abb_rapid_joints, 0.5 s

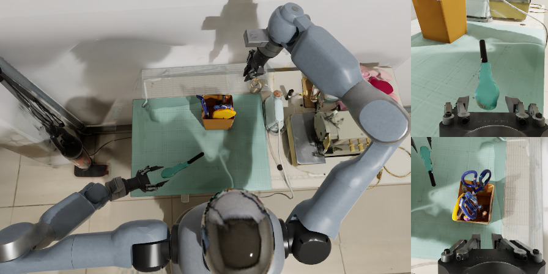R joints -111 -62 82 72 56 -24 -77, 545 -108 312, -1 26 -97, 100 8 1, 18. L joints 46 6 42 -110 -47 -30 25, 265 228 14, 32 -80 -50, -93 -37 0, 62. Camera 37 49 1267, 29 0 -96, -5 -100 -1
T_ROB_R: MoveAbsJ [-110.7,-61.9,82.2,72.0,56.1,-23.9,-76.9], vmax, fine, tool0;
T_ROB_R: g_MoveTo 18.5;
T_ROB_L: MoveAbsJ [45.6,6.0,41.6,-110.5,-46.9,-30.1,25.4], vmax, fine, tool0;
T_ROB_L: g_MoveTo 61.7;

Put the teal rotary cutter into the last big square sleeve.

T_ROB_R: g_MoveTo 19.0;
T_ROB_L: MoveAbsJ [45.3,5.0,41.1,-110.5,-46.6,-28.8,25.6], vmax, fine, tool0;
T_ROB_L: g_MoveTo 0.0;
